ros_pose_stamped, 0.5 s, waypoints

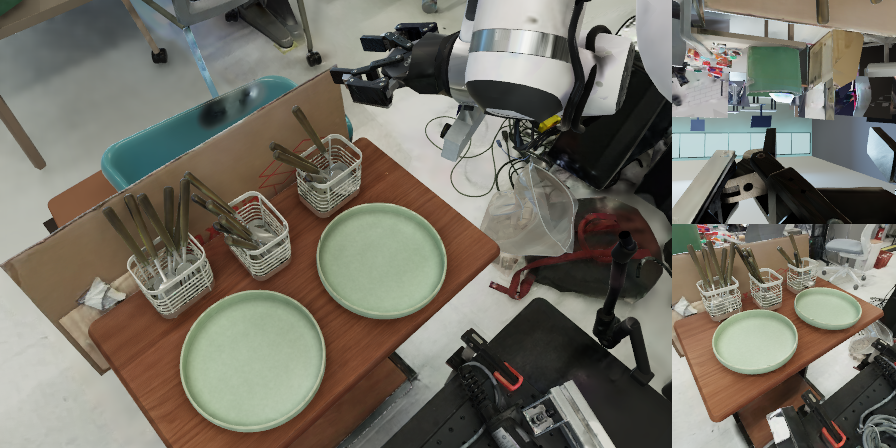R 688 -147 308, 89 27 -38, -30 95 -2, 70. Camera 236 252 822, 42 -35 -84, -64 -77 0
pose: {position: {x: 0.6881, y: -0.1468, z: 0.3079}, orientation: {x: -0.132, y: 0.820, z: 0.075, w: 0.552}}
gripper: {position: 0.0703}

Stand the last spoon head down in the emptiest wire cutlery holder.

pose: {position: {x: 0.6724, y: -0.1444, z: 0.3077}, orientation: {x: -0.126, y: 0.830, z: 0.080, w: 0.538}}
gripper: {position: 0.0698}
